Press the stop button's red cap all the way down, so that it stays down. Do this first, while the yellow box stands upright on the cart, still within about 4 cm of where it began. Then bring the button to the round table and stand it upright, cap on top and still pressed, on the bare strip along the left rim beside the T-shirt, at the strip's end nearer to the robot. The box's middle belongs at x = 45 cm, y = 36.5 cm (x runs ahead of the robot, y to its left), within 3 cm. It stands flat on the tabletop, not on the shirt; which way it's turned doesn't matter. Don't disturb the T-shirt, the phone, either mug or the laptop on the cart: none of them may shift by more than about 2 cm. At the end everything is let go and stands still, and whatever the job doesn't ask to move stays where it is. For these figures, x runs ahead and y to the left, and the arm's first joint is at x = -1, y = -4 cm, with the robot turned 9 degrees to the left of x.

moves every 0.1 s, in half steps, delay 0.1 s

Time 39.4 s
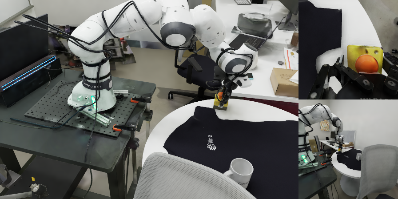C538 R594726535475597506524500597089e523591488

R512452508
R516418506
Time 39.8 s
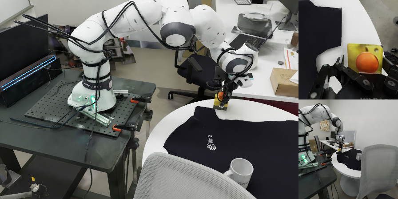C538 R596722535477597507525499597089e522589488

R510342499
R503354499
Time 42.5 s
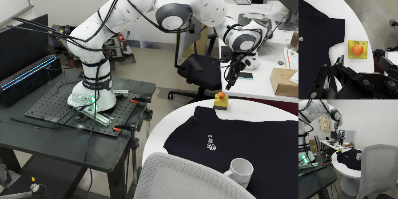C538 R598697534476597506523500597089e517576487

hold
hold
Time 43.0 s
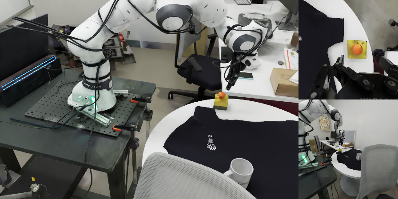C538 R599698535476597506523500597089e517576488

done
